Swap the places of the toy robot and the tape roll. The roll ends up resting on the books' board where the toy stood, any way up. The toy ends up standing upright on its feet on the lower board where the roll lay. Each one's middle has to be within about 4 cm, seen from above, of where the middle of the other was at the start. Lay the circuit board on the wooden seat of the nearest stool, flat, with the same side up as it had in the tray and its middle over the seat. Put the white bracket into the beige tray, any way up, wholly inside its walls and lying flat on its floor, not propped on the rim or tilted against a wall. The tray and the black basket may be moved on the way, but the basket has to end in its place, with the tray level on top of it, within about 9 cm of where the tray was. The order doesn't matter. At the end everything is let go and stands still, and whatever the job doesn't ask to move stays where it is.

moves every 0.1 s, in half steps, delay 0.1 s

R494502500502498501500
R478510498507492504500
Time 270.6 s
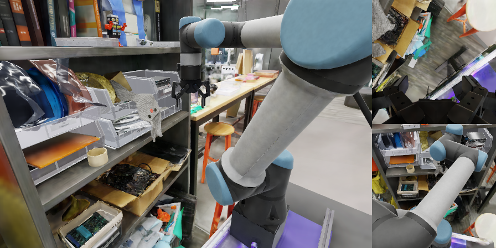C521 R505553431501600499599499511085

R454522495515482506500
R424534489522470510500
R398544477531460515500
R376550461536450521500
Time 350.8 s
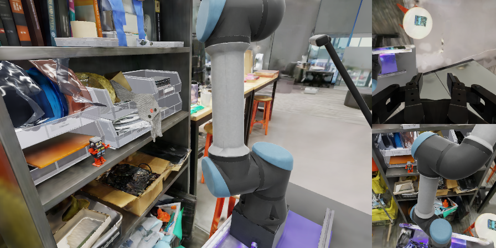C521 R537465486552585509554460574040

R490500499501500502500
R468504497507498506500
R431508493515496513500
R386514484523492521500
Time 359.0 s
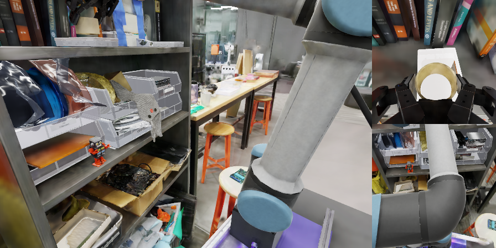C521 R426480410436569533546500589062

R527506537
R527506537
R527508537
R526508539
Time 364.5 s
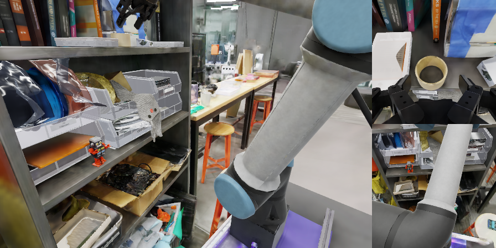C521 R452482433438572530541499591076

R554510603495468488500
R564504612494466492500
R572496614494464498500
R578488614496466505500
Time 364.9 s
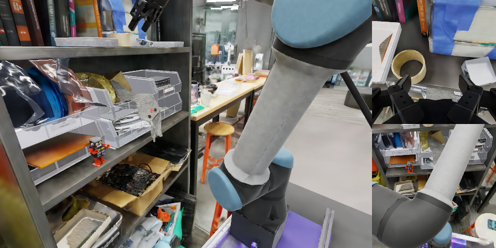C521 R458483445438576520529499596076

R579480610497470510500
R579474603500474515500
R573472594501478517500
R563472578501484517500
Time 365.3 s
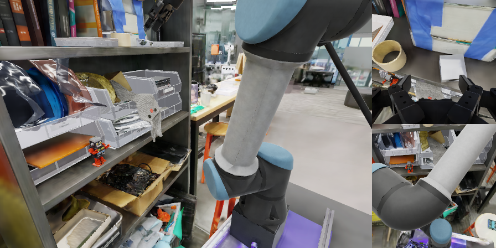C521 R467480458433574511516500599076

R548478559502488513500
R533486538502494509500
R518492524500496506500
R511496513
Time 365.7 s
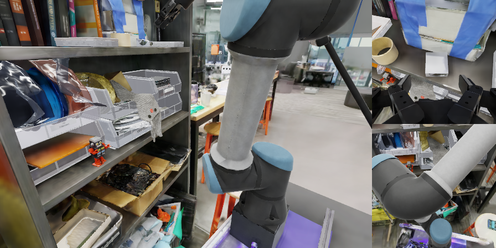C521 R473478464429570508511500599076

R506498508
R503500505
R501500504
hold
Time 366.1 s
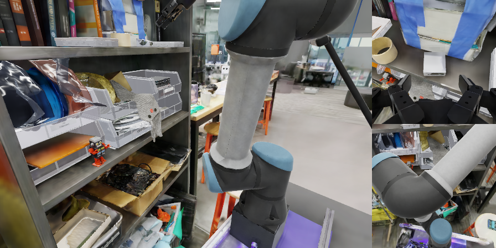C521 R473478465429570507511500599076

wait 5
R492508500
R482514499
R473522501
R466528501
R462532502
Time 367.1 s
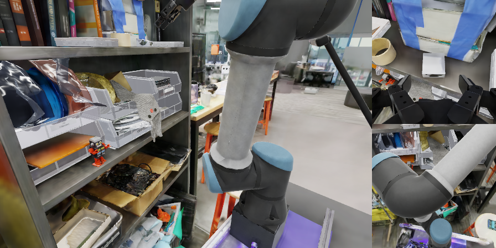C521 R471479465428569508511500599076

R468528501
R468530501
R466530501
R465532500
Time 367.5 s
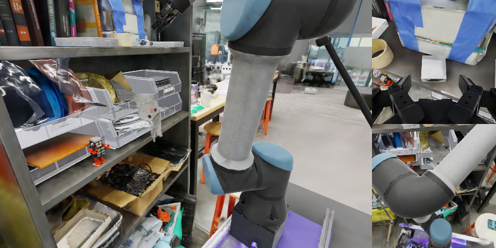C521 R467482466428569508511500599076

R463534500
R460536501
R466530501
R468532501
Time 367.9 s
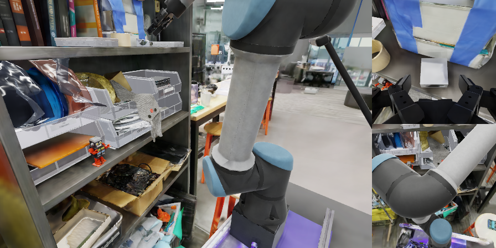C521 R463485466428569508511500599076

R468532501
R466534501
R470530502
R473528501
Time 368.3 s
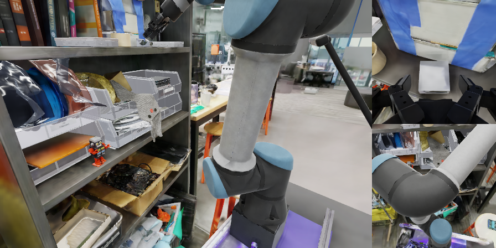C521 R459488466428569508511500599076

R475526501
R479522500
R481520501
R485516500501500498460
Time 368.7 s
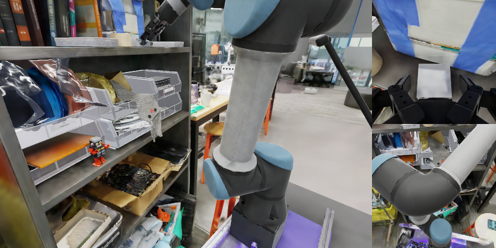C521 R456491467428569508511500599076

R490514499501500498460
R494510498501500498460
R496508499
R497506497500500500460
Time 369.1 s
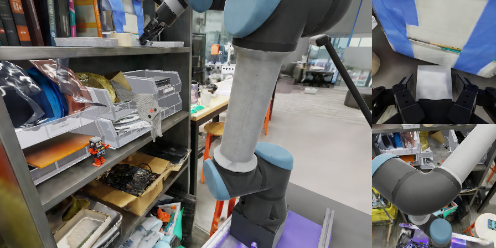C521 R455492467428569508511500599054

R499506498500500500460
R499506498500500500460
R499506498498500499460
R503498497498500499460
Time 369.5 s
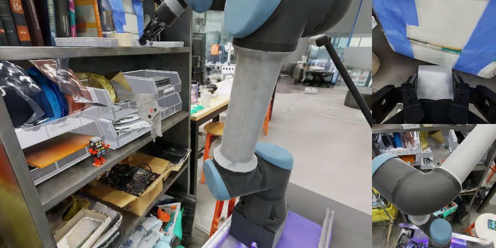C521 R455492467428569508511500599050

R507488498
R518482497
R526476497
R533472495
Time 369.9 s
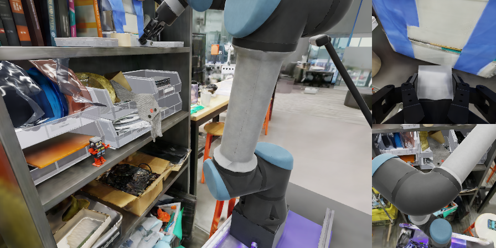C521 R456491466429570508511501599050

R537468494
R540466493
R533470495
R533470493
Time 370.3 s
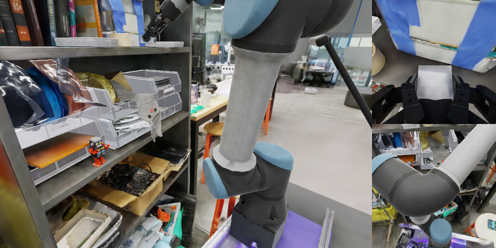C521 R460488466429570507511501599050

R535470493
R537468494
R540466493
R540464493
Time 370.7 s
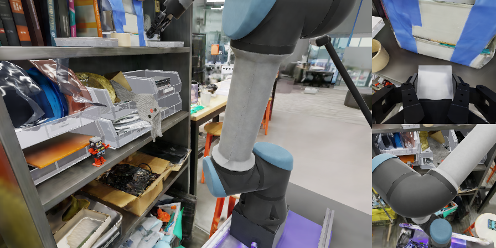C521 R464485466429570507511501599050

R533470493
R524478494
R514484496
R507490496
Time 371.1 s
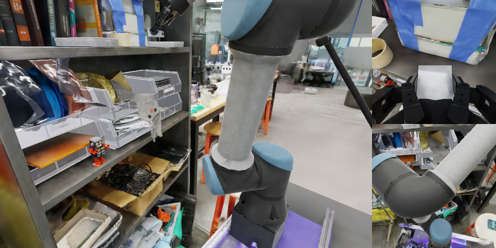C521 R468482465429570507511501599050

R505492497
R503492497
R503494497
R501496498
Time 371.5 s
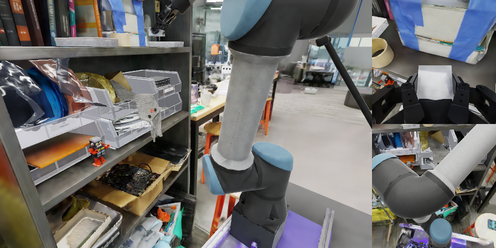C521 R468481465429570508511501599050

hold
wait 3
R501506484501502498490
R502520440503506497490
R510542384506510493490
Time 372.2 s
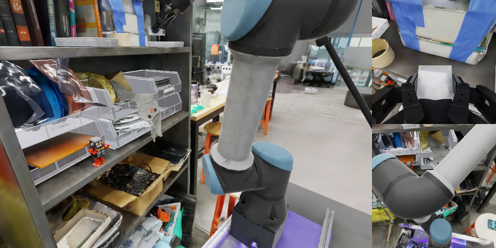C521 R469481464429570508512500599050

R518568333509516490490
R527590304511518491490
R532600305513520491490
R531590340510518494490
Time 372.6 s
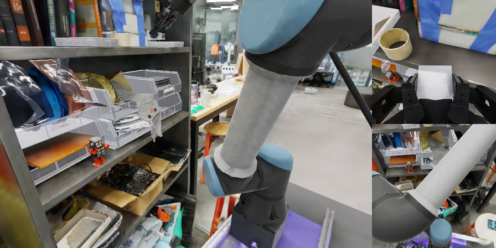C521 R471488444432572516518496598050

R524568393507512496490
R516546436505508497490
R509528467
R504516485
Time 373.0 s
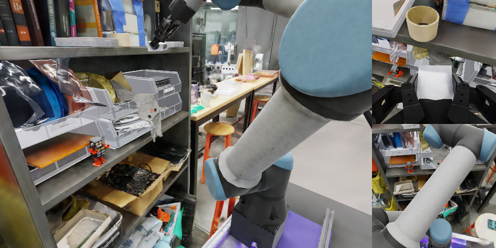C521 R473495431434572522523492597050

R502510492
R501508496
R501506498
R500504500
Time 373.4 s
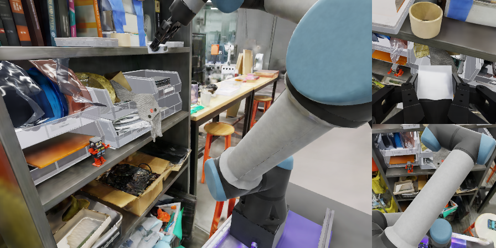C521 R474496430434572522523492597050

hold
hold
R496506501
R486524498496500499490
R473552492493500496490
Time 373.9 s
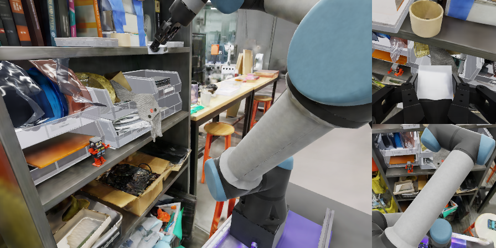C521 R474497430434572522523492597050

R455588481490500493490
R437624465489500488490
R422658447487500486490
R410688422488500484490
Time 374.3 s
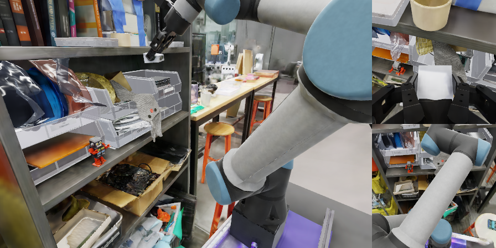C521 R468508427437575519523495597050

R405712394490502483490
R428668409493502488490
R433678385495504488490
R444686361496504491490
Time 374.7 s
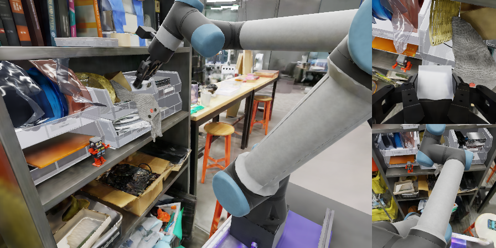C521 R457531416442580516523497597050

R454702333498506491490
R468662362498504493490
R485664346499506496490
R507660338501506498490
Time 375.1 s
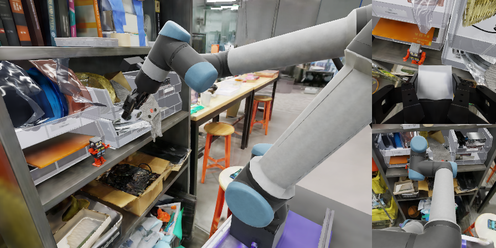C521 R452553399445582516525497597050

R527662325502508501490
R544656323503508505490
R560642334502506507490
R566618356502506507490
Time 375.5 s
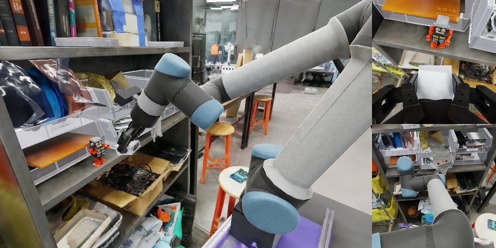C521 R455572378445582519528497596050

R564592385500504506490
R553566417500504506490
R536540448
R521524471
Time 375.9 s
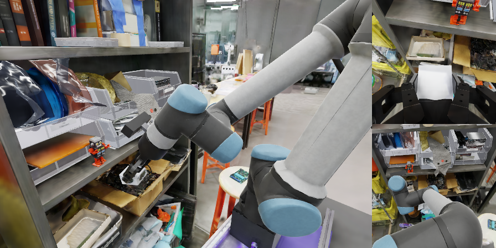C521 R462583365443580520530497595050

R510512486
R504506495
hold
hold
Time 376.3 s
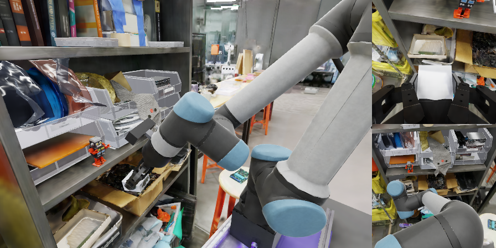C521 R463584363443579520530497595050

hold
R496502501
R482504503
R460510507501500502490
R432518512501502504490
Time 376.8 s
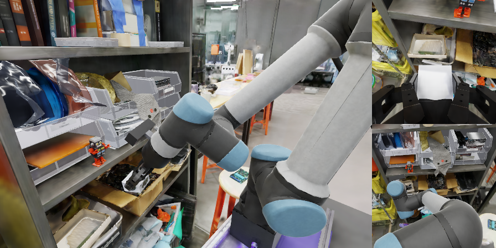C521 R463585363443580520530497595050

R406530517500502506490
R382544521502504509490
R366564524502504509490
R355586527503506511490
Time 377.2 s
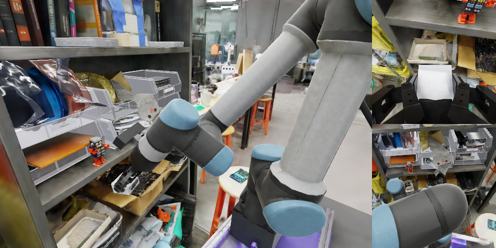C521 R451589365441578521531498595050

R350610530503506511490
R354632529502506513490
R365654528502506513490
R382668527501506513490
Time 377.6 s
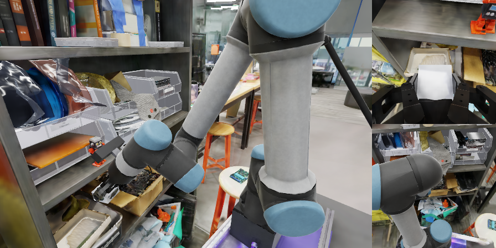C521 R434603368438575524534498594050

R402678524501506511490
R423678522501506511490
R443670519501506511490
R460654516502506509490
